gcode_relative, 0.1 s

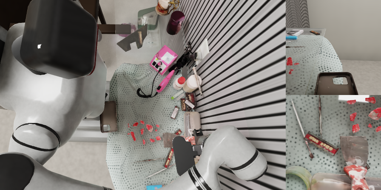R 404 -182 134, 9 0 -100, -11 99 -1, 38. L -6 -41 -6, 10 -92 -38, -99 -10 -1, 2. Camera 205 -138 759, 0 21 -98, 100 1 0

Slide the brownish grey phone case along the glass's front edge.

T1 G91 G1 X0.5 Y-0.3 Z-1.2 A0.0 B0.0 C0.0 S0.0
T2 G91 G1 X1.8 Y-20.2 Z-0.9 A0.3 B0.0 C0.4 S0.0
